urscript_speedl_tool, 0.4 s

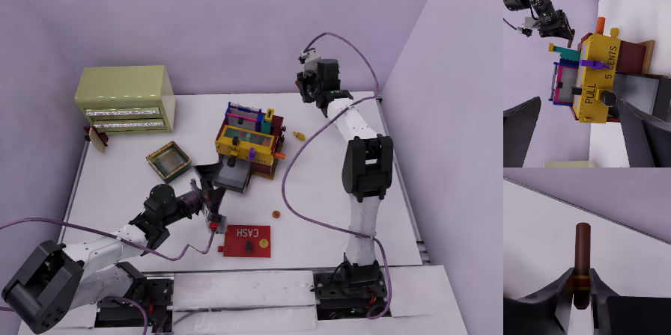R 191 794 783, -27 50 82, 92 -13 38, 16. L -74 769 418, 86 9 50, 6 95 -29, 86. Camera 958, 1 86 51, 100 -1 0

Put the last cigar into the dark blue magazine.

speedl(in_tool([0.139, -0.171, -0.080, 0.48, 0.20, -0.40]), a=5) # right
rq_move(255) # right
speedl(in_tool([0.000, 0.000, 0.000, 0.00, 0.00, 0.00]), a=5) # left
rq_move(0) # left
